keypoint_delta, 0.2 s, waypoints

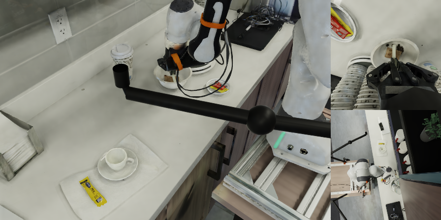R 18 677 967, -7 95 32, -96 2 -27, 10. Camera 729, -1 68 74, 100 2 0

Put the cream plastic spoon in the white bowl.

R501506503490501496510501500
